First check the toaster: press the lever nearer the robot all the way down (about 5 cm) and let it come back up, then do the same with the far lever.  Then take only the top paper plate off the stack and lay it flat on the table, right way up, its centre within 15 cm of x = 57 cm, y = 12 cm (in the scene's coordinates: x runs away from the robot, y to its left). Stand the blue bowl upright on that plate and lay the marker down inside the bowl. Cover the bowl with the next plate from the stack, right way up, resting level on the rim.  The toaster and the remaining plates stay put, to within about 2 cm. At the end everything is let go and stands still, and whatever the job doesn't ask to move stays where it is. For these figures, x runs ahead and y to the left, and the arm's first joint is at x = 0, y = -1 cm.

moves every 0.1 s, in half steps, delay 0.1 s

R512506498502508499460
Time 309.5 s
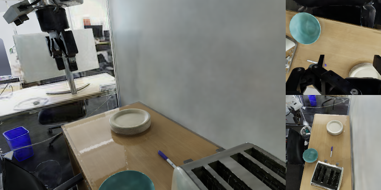C522 R444533381508600495431509572088e368446288

R523512496501514497460
R548526492503528494460
R571536488504540491460
R589546483505548488460
R596552479505554488460
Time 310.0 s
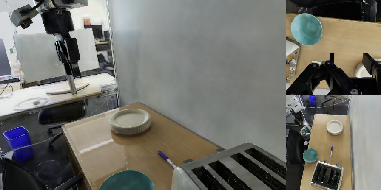C522 R451537380510599496443509582047e370446291

R571540484501540490460
R570540486501540490463
R575538486503544489472
R560526489503534489481
R568532487503538489491
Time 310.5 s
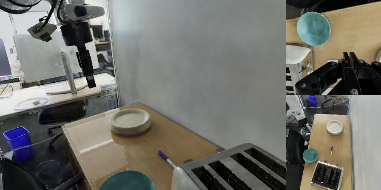C522 R463545377513599495468509594000e375445296

R576534488503542489500
R562526493501534490500
R571532493501538490500
R580534492503542489500
R566526496501534490500
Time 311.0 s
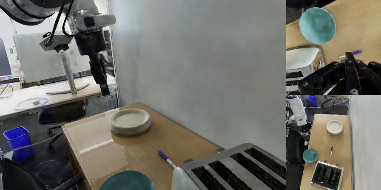C522 R474550375516598493491509599000e382445300

R574530493503538489500
R578534493503542489500
R563526495502534492500
R571532493504538491500
R580534492503542489500
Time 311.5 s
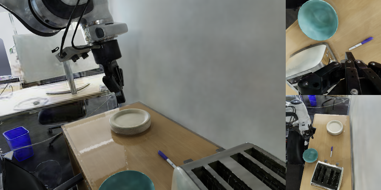C522 R484556373519598491514507599000e390447304

R568526495504534491500
R576532492504538491500
R582536491503542489500
R569526492502534492500
R576532492504538491500
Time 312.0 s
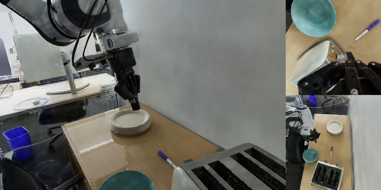C522 R496562371521597487537504593000e398449308

R582536491503542489500
R570528494503534489500
R576534492503536489500
R582538491503542489500
R567528493502534492500
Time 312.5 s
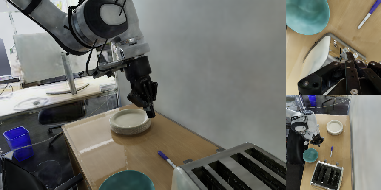C522 R505567369522596485556500583000e406452312

R576532492504538491500
R582536491503542489500
R567528493501534490500
R573532492501536490500
R572534494501538490500
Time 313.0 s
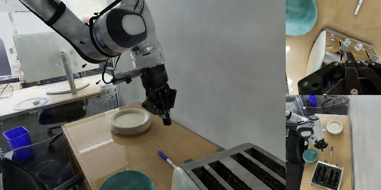C522 R517574367522596482575495566000e416458316

R563528495502534492500
R561526494501532493500
R554522495501528493500
R549518494499526494500
R543516495497522495500
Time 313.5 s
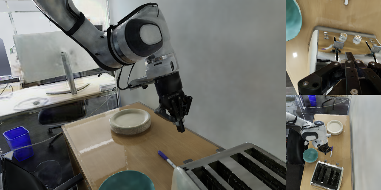C522 R527579366523595480586490551000e423463319

R536512494497520495500
R525508495496514497500
R519504494496512497500
R518504492496512497500
R518504492496512497500
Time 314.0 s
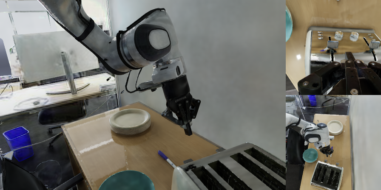C522 R532581366523595479589488543000e426466321

R520506491496514497500
R518506492497512499500
R514504492496510500500
R509500495496506500500
R504498495
